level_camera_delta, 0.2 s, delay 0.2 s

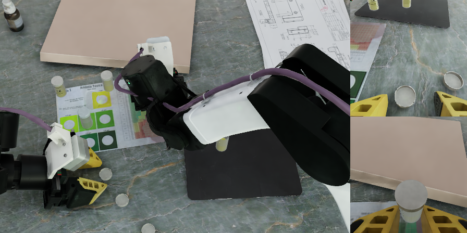R -35 675 540, -14 48 87, 99 -1 17, 19. L -127 692 336, 87 45 20, 24 -4 -97, 43. Camera 711, 1 83 55, 100 -1 0

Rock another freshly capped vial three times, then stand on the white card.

R498516507502504501481 L502504505504500500499
